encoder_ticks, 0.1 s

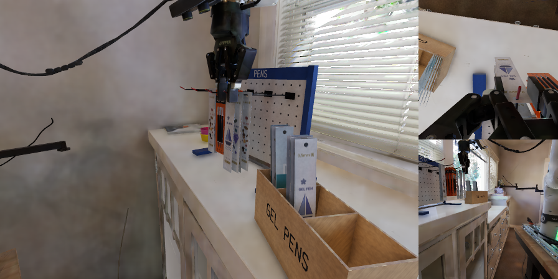R joints -21 -4 6 -105 0 100 -2, 519 -136 231, -3 0 -100, 21 98 0, 33. Camera 163 -463 272, 66 70 -27, 73 -68 0
1812,1998,2119,851,2043,3187,2028,33

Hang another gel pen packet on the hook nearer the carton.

1813,2016,2121,859,2041,3212,2034,19
